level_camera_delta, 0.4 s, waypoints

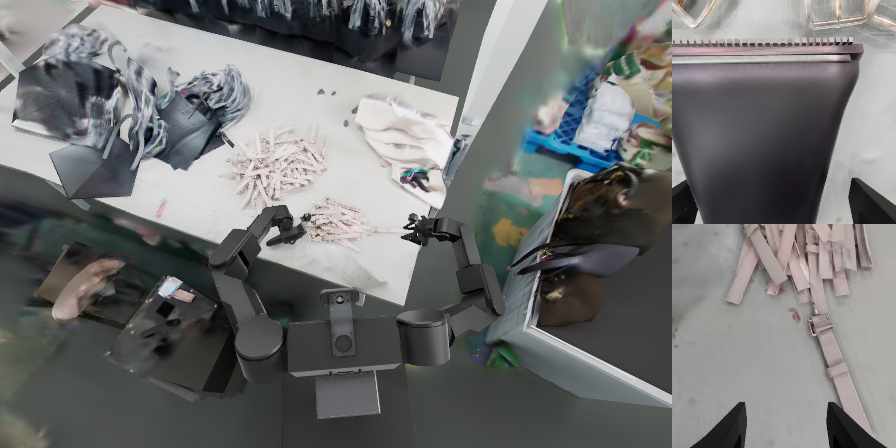R 242 1221 604, -73 64 23, 30 0 95, 40. L -226 1327 650, 2 100 -1, 39 -2 -92, 75. Camera 1354, -2 88 47, 100 2 0

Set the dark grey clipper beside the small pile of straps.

R500500500500500500499 L495502506500500502501
